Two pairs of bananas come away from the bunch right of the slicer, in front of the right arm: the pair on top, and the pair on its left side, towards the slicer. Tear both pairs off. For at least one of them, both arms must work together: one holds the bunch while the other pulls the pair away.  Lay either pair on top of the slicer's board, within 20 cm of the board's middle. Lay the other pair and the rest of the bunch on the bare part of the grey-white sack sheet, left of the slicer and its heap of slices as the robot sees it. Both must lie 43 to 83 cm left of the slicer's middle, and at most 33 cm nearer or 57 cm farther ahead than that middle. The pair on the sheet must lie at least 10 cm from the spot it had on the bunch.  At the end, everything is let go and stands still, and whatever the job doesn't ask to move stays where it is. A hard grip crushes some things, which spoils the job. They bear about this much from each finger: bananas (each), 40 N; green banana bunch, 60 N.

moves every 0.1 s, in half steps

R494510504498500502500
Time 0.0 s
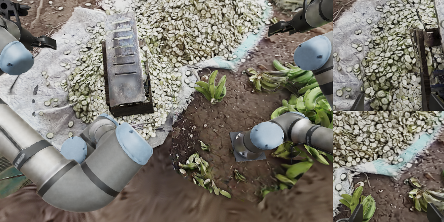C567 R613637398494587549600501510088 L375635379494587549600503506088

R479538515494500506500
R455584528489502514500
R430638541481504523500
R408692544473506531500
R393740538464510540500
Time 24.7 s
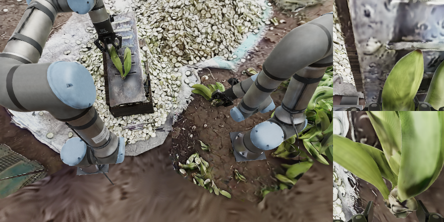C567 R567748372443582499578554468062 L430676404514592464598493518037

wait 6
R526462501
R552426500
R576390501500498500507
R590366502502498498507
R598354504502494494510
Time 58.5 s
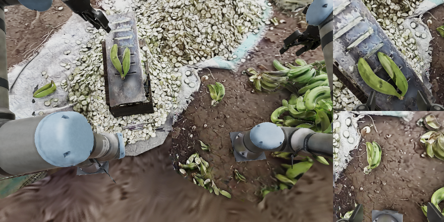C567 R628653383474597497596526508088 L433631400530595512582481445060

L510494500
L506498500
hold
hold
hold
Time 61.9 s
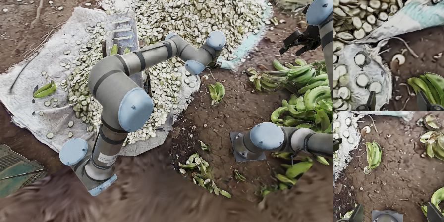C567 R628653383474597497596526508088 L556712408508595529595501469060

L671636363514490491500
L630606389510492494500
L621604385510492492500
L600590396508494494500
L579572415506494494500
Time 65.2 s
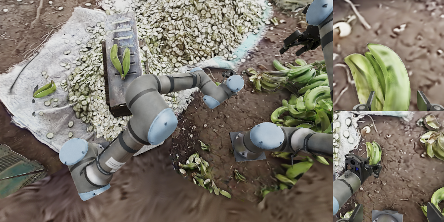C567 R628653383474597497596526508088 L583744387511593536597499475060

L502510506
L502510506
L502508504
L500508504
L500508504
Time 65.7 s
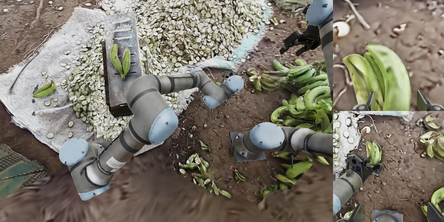C567 R628653383474597497596526508088 L584745388511593536597499475060

L500508504
L500508504
L502508504
L502508504
L502508506
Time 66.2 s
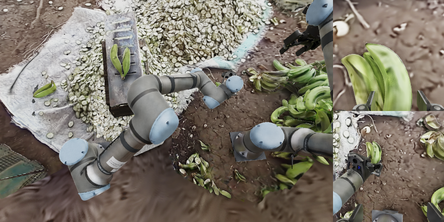C567 R628653383474597497596526508088 L584747388511593536597499475060

L500508506
L500506504
L500504504
hold
hold
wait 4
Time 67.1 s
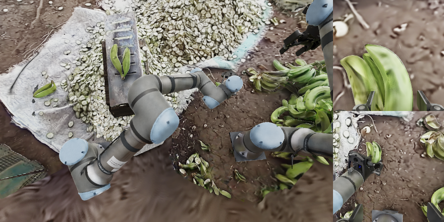C567 R628653383474597497596526508088 L584747389511593536597498475060

L500500500502502500460
L500500498502502500460
L500500498500502500460
hold
L498500498500500500460
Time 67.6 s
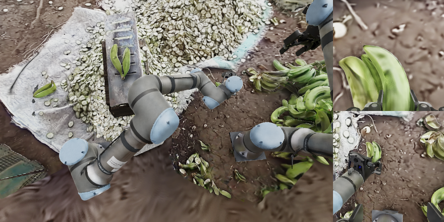C567 R628653383474597497596526508088 L585747389512592536596498474036

L496502500500500502463
L496502500500498502464
L496502500500498502464
hold
hold
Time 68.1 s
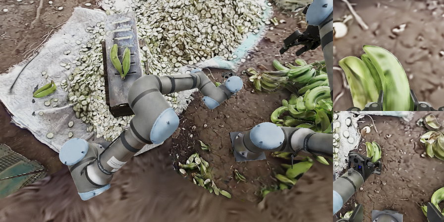C567 R628653383474597497596526508088 L584747389511592536597498474036

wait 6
L490454494
L479408487
L457368484500496500490
L441336482500494498490
L447368486
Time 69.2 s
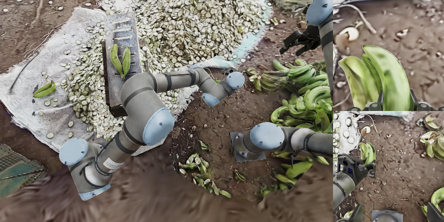C567 R628653383474597497596526508088 L580735387510593536597499475036

L423376489500490498490
L404382490500488500490
L378382491500484500490
L360378492500480500490
L388406495500484500490
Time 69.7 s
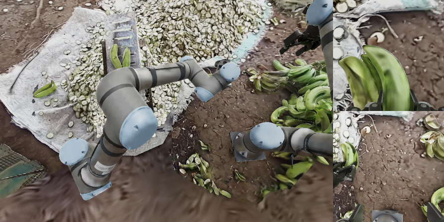C567 R628653383474597497596526508088 L565717385508593536598499481036

L382406495500484498490
L376406495500482498490
L362398494500480498490
L350390494500478498490
L382412495500484500490
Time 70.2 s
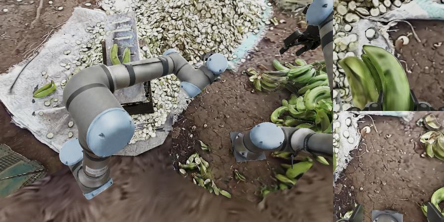C567 R628653383474597497596526508088 L546703385505593537600498491036

L378410495500484500490
L374408493500482500490
L362398494500480500490
L350390492500478498490
L382414495500484498490
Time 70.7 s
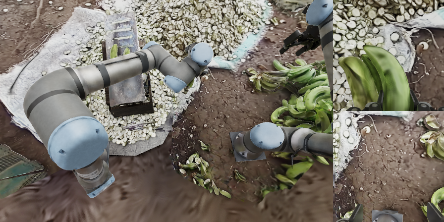C567 R628653383474597497596526508088 L526689384502593537600498500036

L380412493500484498490
L376410493500482500490
L362400492500480500490
L350390492500478500490
L382414493500484500490
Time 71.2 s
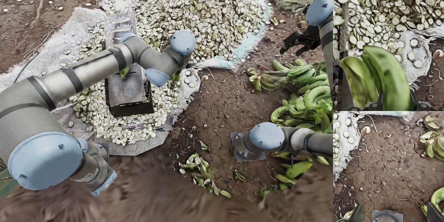C567 R628653383474597497596526508088 L507675383498593537600498509036

L378412493500482498490
L374410491500482498490
L362400492500480498490
L349392490500480500490
L384414493500484500490
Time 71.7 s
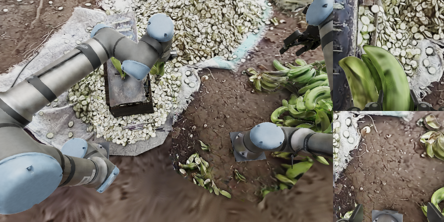C567 R628653383474597497596526508088 L489663382496593536598498518036

L380412491500484500490
L376410491500482500490
L364398492500480498490
L352390492500480498490
L384412493500484498490
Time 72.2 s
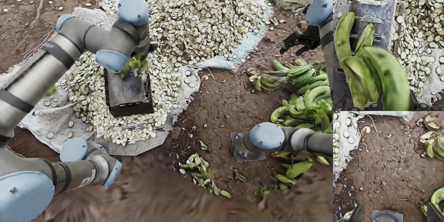C567 R628653383474597497596526508088 L470649381492593535596498527036

L380410491500484498490
L376406491500482500490
L362398492500480500490
L351388490500478500490
L384412491502484500490
